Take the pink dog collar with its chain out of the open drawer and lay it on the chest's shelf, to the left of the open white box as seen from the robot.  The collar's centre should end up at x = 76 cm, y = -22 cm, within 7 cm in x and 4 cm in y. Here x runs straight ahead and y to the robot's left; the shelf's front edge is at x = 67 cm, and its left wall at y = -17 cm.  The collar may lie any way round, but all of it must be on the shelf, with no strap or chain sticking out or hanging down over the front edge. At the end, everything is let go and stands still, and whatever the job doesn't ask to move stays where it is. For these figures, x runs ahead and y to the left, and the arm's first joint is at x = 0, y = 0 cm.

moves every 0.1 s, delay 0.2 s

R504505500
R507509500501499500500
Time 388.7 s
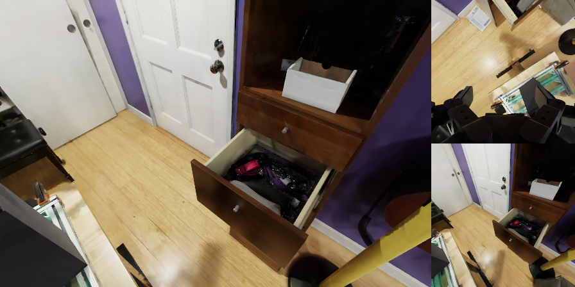C545 R433506356503600501516500401085

R517522499503498499500
R523532498504498498500
R534548497505497498491
R540556497506497498491
R545562497507496498487
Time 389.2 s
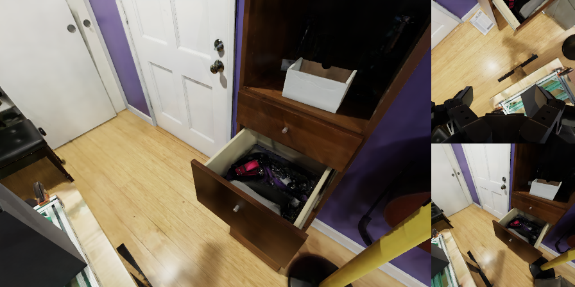C545 R441516356506600506518504402084

R545562497508496498494
R544563497507495498490
R544563497507496498495
R544563497507496497490
R544562497508496498495
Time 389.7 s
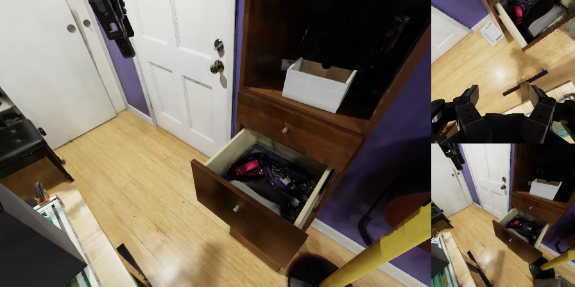C545 R463543355510598517526514404065

R543563498508496498490
R543563498507496498495
R542564499507496498492
R541563499506496498500
R540563501506496498493
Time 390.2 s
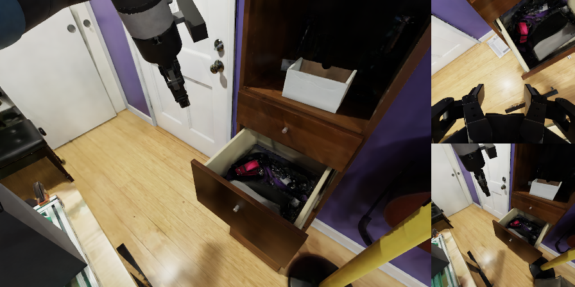C545 R484570354513595529532524408055

R540562502506497498500
R539563503506497498495
R539563504506497498500
R537563505505497498500
R536562506505497499500
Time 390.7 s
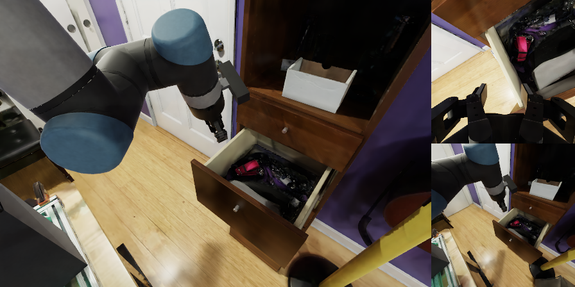C545 R502598355515591539538531413046

R534562506505497499500
R534562507505497499500
R529556507504498499500
R525548507503499499500
R515533504
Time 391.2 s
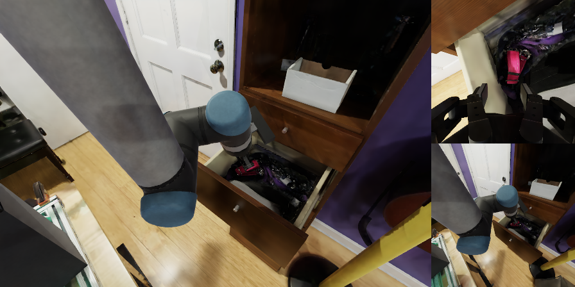C545 R519625358516587546543536417046

R509523503
R502511502
R500506502
R498502501
R498501501
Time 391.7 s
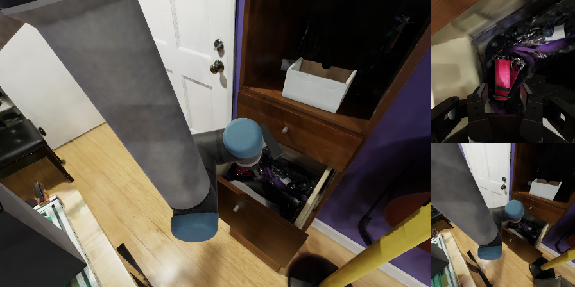C545 R524634359516587547543537418046

R498502501
R498501500
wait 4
R500503502501499500500
R501507504
R503517510
R504524513
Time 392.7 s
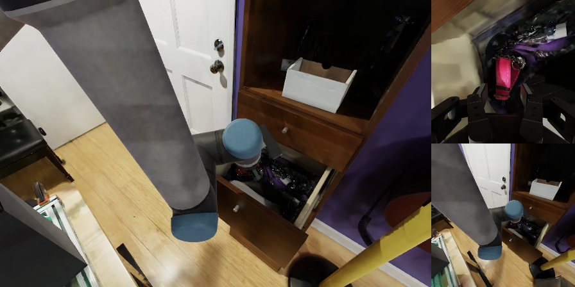C545 R523636360515586548544538419046

R505528516
R505527515
R504520512
R503515508
R501507504500499500460
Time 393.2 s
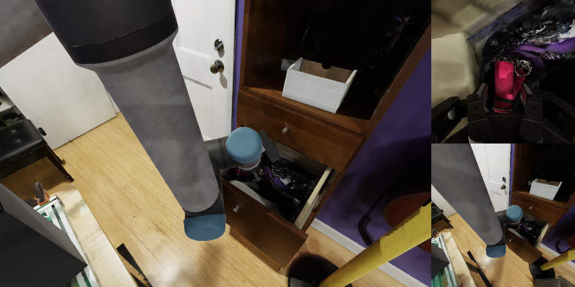C545 R525646366515586548544538419046

R501504502500499500460
R500501500500500500460
R501501500500500499471
R501501500500500499476
R500500500500500500476
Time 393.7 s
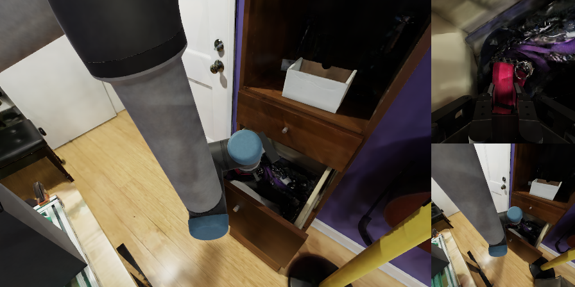C545 R526648367515586549544538419024

R500495497500500500476
R501490495
R502477488
R504466483
R502450473499501500490
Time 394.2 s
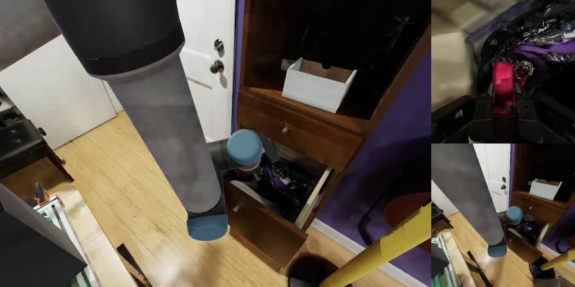C545 R526645365515586549545538419024

R500441468
R496430472499503500490
R495425480499504500490
R491423495498506500490
R490423503497507500490
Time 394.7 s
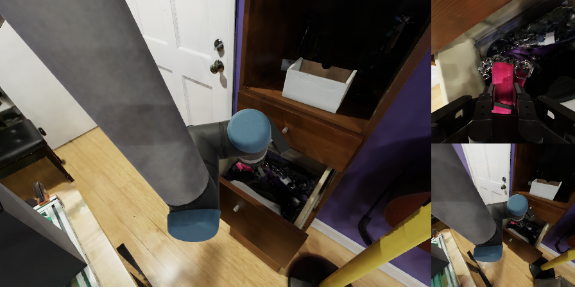C545 R524620354516587547542537417024

R488424513497507500490
R487424517497507500490
R486427520497507500490
R486429520497508500490
R489439517498507500490
